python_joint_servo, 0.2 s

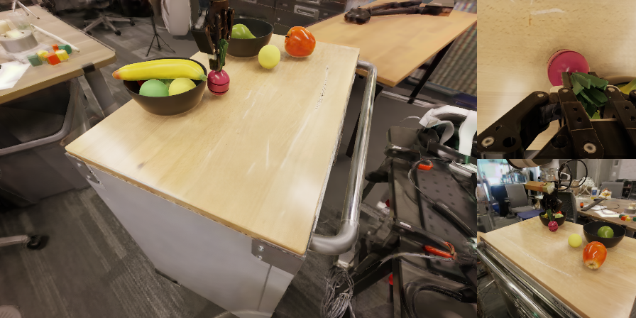R joints 3 21 -2 -102 1 124 -1, 643 21 80, 0 0 -100, -3 100 0, 22. Camera 407 443 300, 27 -62 -73, -91 -40 0
arm.servo_j([0.059, 0.365, -0.034, -1.788, 0.022, 2.160, -0.023])
arm.gripper.move(0.022)

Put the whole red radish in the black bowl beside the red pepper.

arm.servo_j([0.054, 0.322, -0.037, -1.782, 0.019, 2.107, -0.027])
arm.gripper.move(0.000)
